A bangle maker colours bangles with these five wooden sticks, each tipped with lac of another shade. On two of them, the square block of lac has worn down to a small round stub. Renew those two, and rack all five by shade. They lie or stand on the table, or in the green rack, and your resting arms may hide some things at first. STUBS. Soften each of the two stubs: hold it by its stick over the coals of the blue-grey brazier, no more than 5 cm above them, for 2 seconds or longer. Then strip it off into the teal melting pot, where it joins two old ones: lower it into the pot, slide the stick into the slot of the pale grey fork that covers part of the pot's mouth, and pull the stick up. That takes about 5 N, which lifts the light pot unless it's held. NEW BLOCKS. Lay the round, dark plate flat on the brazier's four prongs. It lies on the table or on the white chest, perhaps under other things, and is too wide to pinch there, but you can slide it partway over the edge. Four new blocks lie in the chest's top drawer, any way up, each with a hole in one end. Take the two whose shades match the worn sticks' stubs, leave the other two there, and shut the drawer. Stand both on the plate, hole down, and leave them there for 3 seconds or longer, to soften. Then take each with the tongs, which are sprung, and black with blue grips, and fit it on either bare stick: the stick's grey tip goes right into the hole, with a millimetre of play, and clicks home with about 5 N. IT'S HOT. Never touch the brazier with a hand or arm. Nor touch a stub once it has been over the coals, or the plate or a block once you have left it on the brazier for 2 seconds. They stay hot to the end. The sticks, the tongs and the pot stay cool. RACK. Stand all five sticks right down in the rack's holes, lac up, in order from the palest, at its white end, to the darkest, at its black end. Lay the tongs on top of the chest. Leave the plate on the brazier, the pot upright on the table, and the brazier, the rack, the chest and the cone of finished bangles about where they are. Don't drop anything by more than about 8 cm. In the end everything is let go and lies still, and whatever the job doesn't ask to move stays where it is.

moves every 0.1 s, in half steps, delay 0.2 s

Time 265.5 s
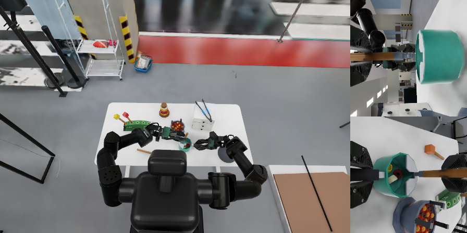C557 R543823397419558513516500599020e607749312 L525793399598516485515500599014e412744353

L500482502
L499492502
hold
L499500504
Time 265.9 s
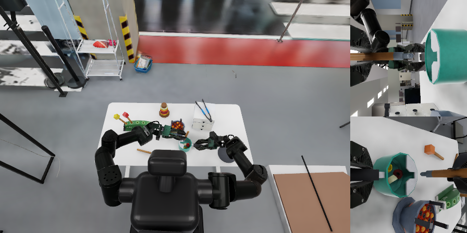C557 R542823397419558513516500599020e607749312 L525788399598516485515499599014e409742353

hold
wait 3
R500500500500500500526 L493500504496494499490
R500500500500500500526 L487504505491490498490
R514490497500500500522 L475510506483484498490
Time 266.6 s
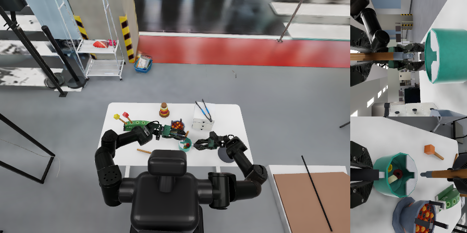C557 R542822397419558513516500599021e607749312 L525788400598516486514500599014e409742353

R529482493500500500509 L469512509479478497490
R547472491 L463514509477476497490
R553468490 L463516507474474496490
R547472491 L461516507474474496490
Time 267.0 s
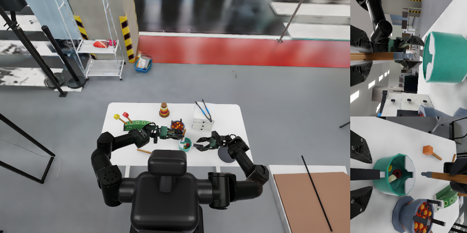C557 R546819397419557513516500599044e609747311 L520790403599513498500512599014e403742350

R536480494 L462516505472474496490
R517492494 L463514507473474498490
R507500496 L463514507475474498490
R501502496 L461514507474474496490
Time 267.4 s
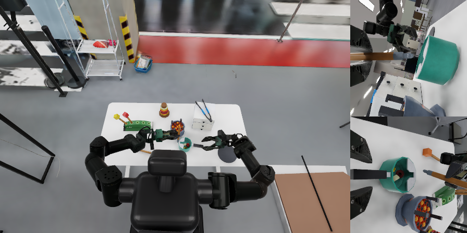C557 R554814396419557513516500599045e612743309 L512793406598512516481531593014e395743344

R501502496 L462518505474474496490
R501502498 L462518505475474498490
R501504498 L462516505473474498490
L463514507475474498490
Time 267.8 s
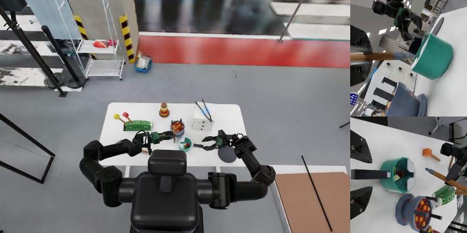C557 R554813396419557513516500599045e613743309 L504796409593514533464548580014e388743338

L463514507475474498490
L462516505475474498490
L462516505475474498490
L462514505474474496490
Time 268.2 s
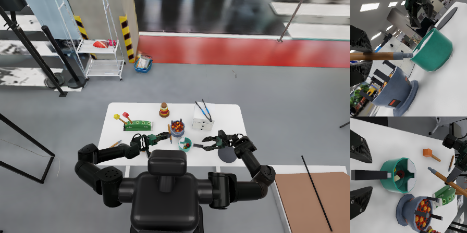C557 R554814395419557513516500599045e613743308 L496799411585521548451562561014e383742333

L463512507474474496490
L463514507475472498490
L462512505475472498490
L462514503475474498490
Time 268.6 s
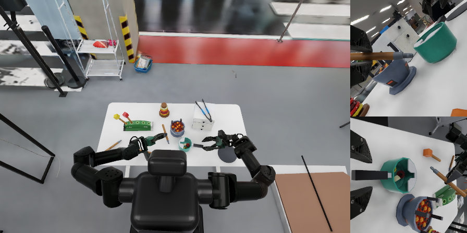C557 R554814395419557513516500599045e613743308 L487803414575530559442573536014e380741329

L461512507475474498490
L461512507475474498490
L462510505477474497490
L460512505475474498490
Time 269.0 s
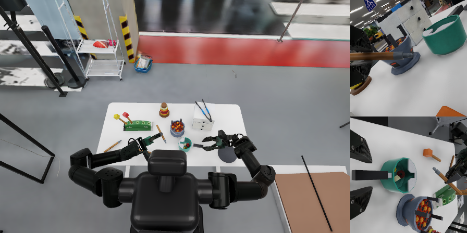C557 R554814395419557513516500599045e613743308 L479807415562542566438578509014e377740326

L460512505475474498490
L461508507475474500490
L462512503475474500490
L460508505477474497490
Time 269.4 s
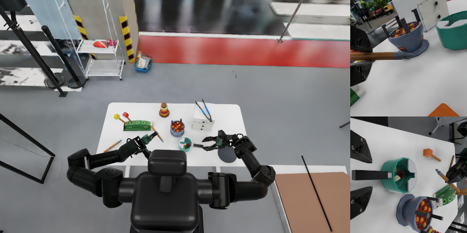C557 R554814395419557513516500599045e613743308 L470810417549554568440578482014e376739324

L458510504475472498490
L458508504475472500490
L462508503477474499490
L464508502477474499490
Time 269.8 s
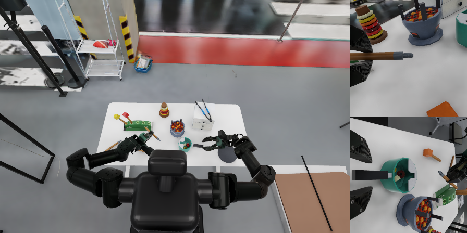C557 R554814395419557513516500599045e613743308 L460813417536567565447572455014e376738324

L462508503475474500490
L464506502475474498490
L460504505477472499490
L458506504478472501490
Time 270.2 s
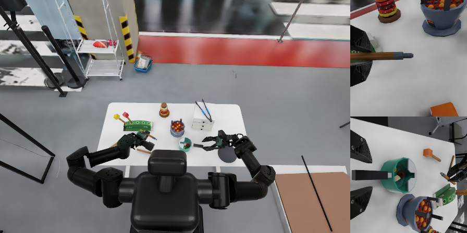C557 R554814395419557513516500599045e613743308 L452816417524579557458561433014e377739326

L461506501477472499490
L460506503477472499490
L459506501477472499490
L461506501477472499490
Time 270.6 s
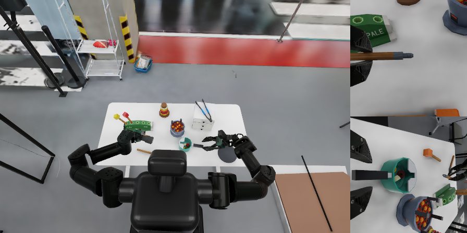C557 R554814395419557513516500599045e613743308 L443818416513588545474547416014e379739329

L461506501477472499490
L463508498477470499490
L463508498477470499490
L466508496477470499490
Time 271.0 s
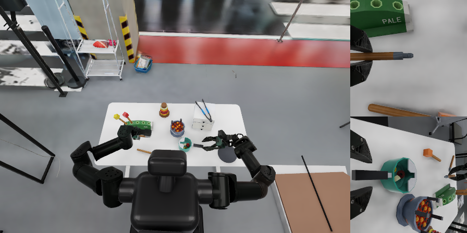C557 R554814395419557513516500599045e613743308 L435820415506595530493530405014e382739333

L467508497478470501490
L470512495477470499490
L472514494479470499490
L476514493482472500490
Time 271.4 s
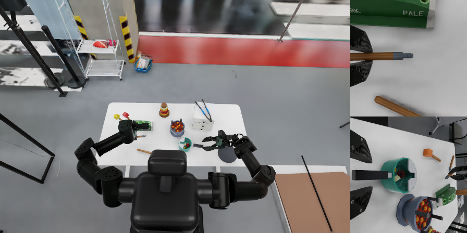C557 R554814395419557513516500599045e613743308 L428823413502599513515513402014e386740338

L482514494484474500490
L489520498492486500490
L496524501
L500524498
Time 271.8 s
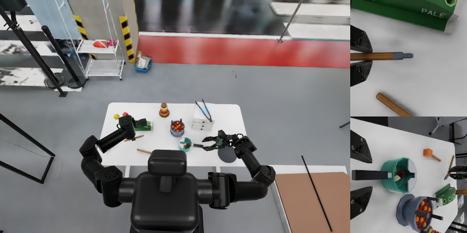C557 R554814395419557513516500599045e613743308 L424826412501600501532501405014e391741342

L501518496
L500514498
L500514498
L500516498
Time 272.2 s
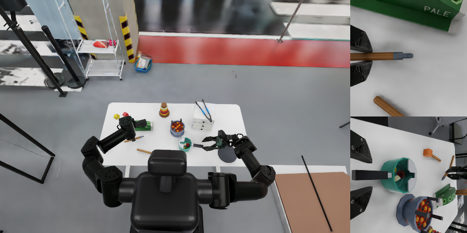C557 R554814395419557513516500599045e613743308 L423829412501600501533501406014e392742342

L500518498
L501516498
L500510498
L500504498
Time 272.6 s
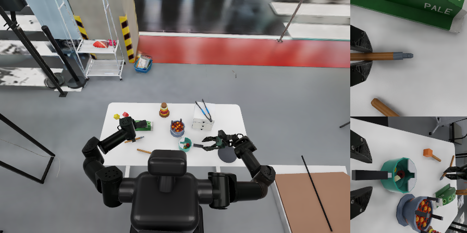C557 R554814395419557513516500599045e613743308 L423832412501600501533501406014e393743342

hold
hold
L500502498498500500519
L500502498498500500519
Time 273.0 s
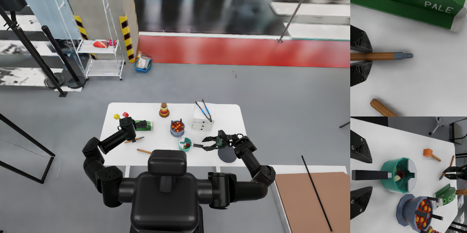C557 R554814395419557513516500599045e613743308 L423833412501600501533501406014e393744341

L500500500500500500516
L500500500500500500506
hold
hold
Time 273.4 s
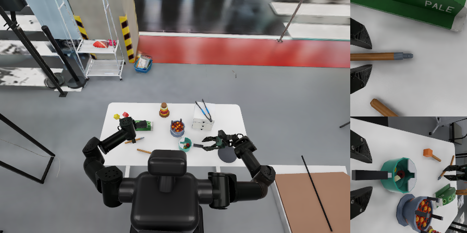C557 R554814395419557513516500599045e613743308 L423833412501600501533500406030e393743342

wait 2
L500486500
L500470500
L499452504
L499442504
L499446504
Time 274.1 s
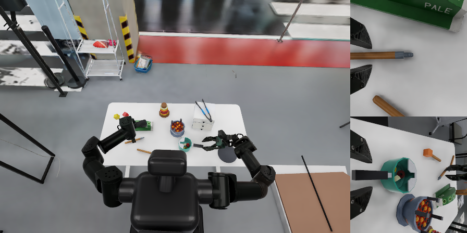C557 R554814395419557513516500599045e613743308 L424829411501600500533499406031e392742342

L499454504
L512470491502510501500
L527482482500518502500
L543492463499528502506
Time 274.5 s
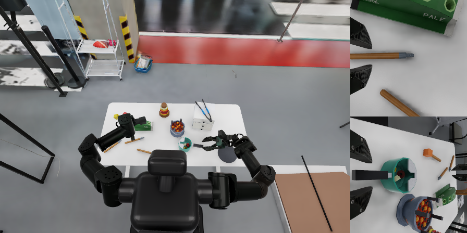C557 R554814395419557513516500599045e613743308 L424820411501600500532500405031e389738342

L550494460500532502506
L557496452499534502507
L554496451499534502505
L534498470500522502500
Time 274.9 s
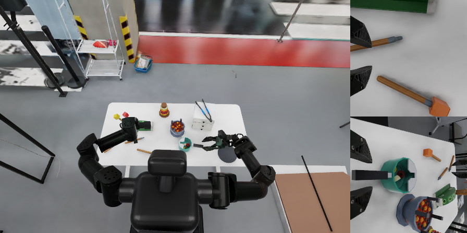C557 R554814395419557513516500599045e613743308 L432818404499600500514500401036e388736342

L530498470500520502500
L536496467500522502500
L537498467500522500500
L531498474500518500500
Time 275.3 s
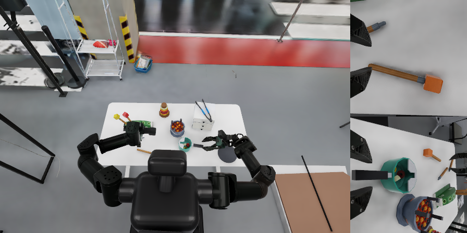C557 R554814395419557513516500599045e613743308 L440818397498600500496500400039e388736342

L524500478500516500500
L523500482502514500500
L517500486502512500500
L514498489500510500500
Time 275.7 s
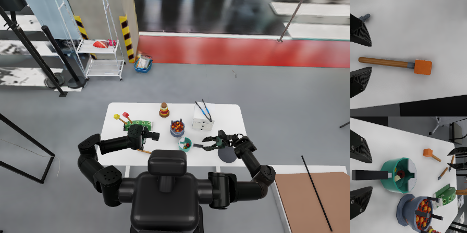C557 R554814395419557513516500599045e613743308 L446818391498600500484500401039e388735342

L509498494
L509500494500504502500
L510500491502506501500
L514500489502508500500
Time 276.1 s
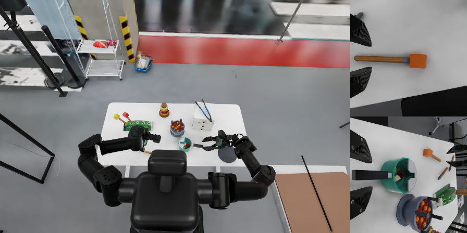C557 R554814395419557513516500599045e613743308 L448818389497600500478500402039e388735342

L510502491500508500500
L505500497
hold
hold
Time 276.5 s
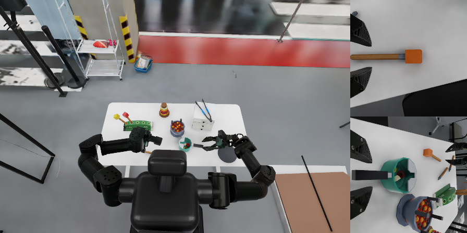C557 R554814395419557513516500599045e613743308 L450818387497600501474500403039e388736343

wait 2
L500516500
L498532500
L493544497
L493544497
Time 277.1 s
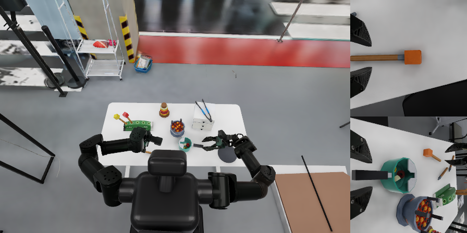C557 R554814395419557513516500599045e613743308 L450820388497600501473500404039e389736343

L495534497
L497526497
L500524498
L500522498
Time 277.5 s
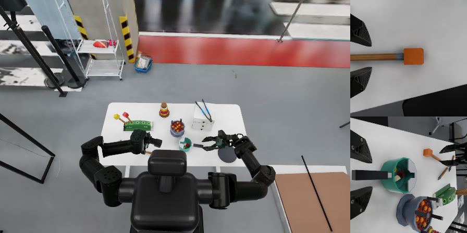C557 R554814395419557513516500599045e613743308 L449827388497600501473500404039e389739342

L500514498
L500512498
L500514498
L498518499
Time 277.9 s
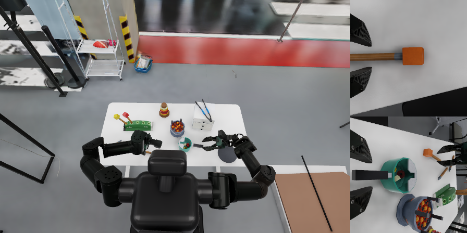C557 R554814395419557513516500599045e613743308 L449830388497600501473500404039e390740341

L498518499
L500512498
L500506498500498500460
L500502500500498500460
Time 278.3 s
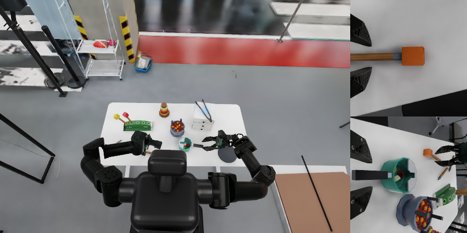C557 R554814395419557513516500599045e613743308 L449833388497600501473500404039e390741341

L500502500500500500470
L500502500500500500487
L498500500500500500487
L498500500500500500487
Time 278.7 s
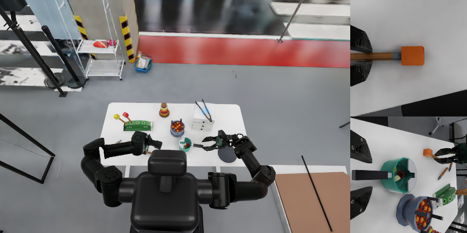C557 R554814395419557513516500599045e613743308 L449833388497600501474500404013e390741341

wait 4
L500484500
L500468500
L502450501
L503442503
L504450518508492490490
L503464530512484481490
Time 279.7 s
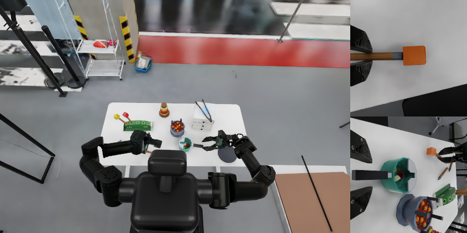C557 R554814395419557513516500599045e613743308 L449827387496600500474499403013e389739341

L496472536513478476490
L497474540517478476490
L496474544517478476490
L493476543517478476490
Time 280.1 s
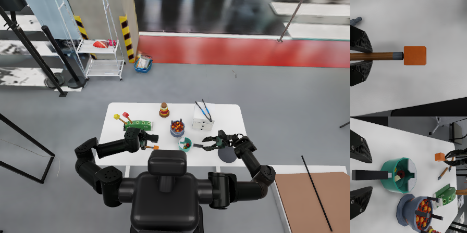C557 R554814395419557513516500599045e613743308 L449820394509599509486510402013e384738336

L490476547517476478490
L492478545517476478490
L492478547517478478490
L492478545517478478490
